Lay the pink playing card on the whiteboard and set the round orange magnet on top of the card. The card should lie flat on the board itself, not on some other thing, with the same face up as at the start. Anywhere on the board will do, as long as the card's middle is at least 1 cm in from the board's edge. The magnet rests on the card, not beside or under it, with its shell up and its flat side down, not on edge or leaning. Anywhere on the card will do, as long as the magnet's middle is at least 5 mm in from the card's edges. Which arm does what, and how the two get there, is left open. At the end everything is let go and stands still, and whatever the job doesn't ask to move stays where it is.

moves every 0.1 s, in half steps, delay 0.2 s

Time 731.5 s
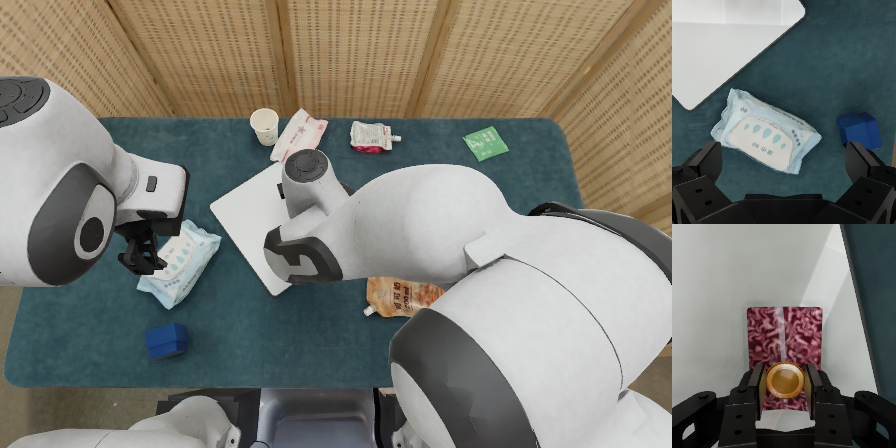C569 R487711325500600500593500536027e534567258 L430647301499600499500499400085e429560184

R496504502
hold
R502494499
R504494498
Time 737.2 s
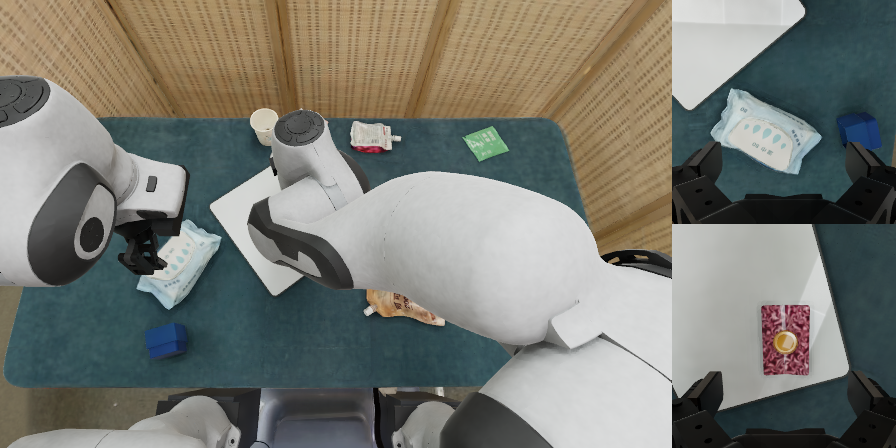C569 R486689326500600500594500535085e539559245 L430647301499600499500499400085e429560184

done
